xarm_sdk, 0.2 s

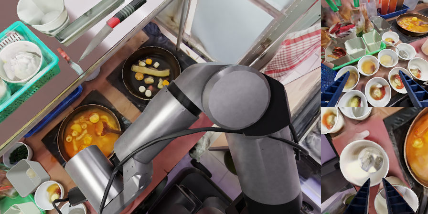R 279 4 106, -1 20 -98, 91 -40 -9, 25. L 244 403 179, 73 -34 -59, -42 -91 0, 101. Camera 245 -159 721, 16 -17 -97, -72 -69 0
right.set_servo_cartesian([279.2, 3.7, 106.0, -174.5, -10.4, 65.2])
right.set_gripper_position(212)
left.set_servo_cartesian([243.6, 403.0, 178.6, -179.7, -54.1, -25.2])
left.set_gripper_position(850)

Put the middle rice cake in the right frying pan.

right.set_servo_cartesian([271.7, 25.2, 104.9, -171.0, -11.3, 56.1])
right.set_gripper_position(200)
